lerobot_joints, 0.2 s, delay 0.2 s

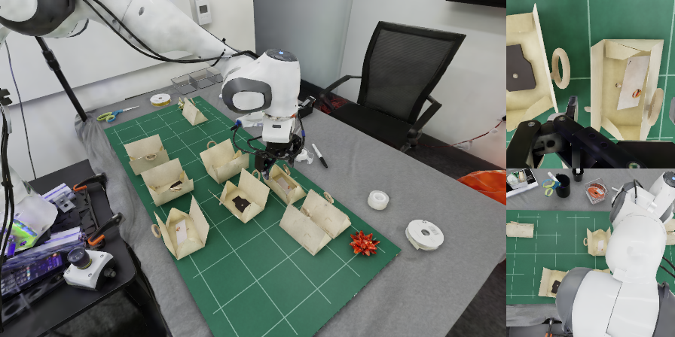R joints -8 48 -20 -87 20 131 57, 644 -292 86, -1 0 -100, 100 -6 -1, 88. Camera 270 -725 627, 40 62 -68, 81 -59 -5
{"j1.pos": -7.9, "j2.pos": 48.3, "j3.pos": -20.4, "j4.pos": -86.6, "j5.pos": 19.9, "j6.pos": 131.4, "j7.pos": 56.9, "grip.pos": 100}

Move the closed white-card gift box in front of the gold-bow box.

{"j1.pos": -8.8, "j2.pos": 50.2, "j3.pos": -19.6, "j4.pos": -84.7, "j5.pos": 20.3, "j6.pos": 131.8, "j7.pos": 55.9, "grip.pos": 100}
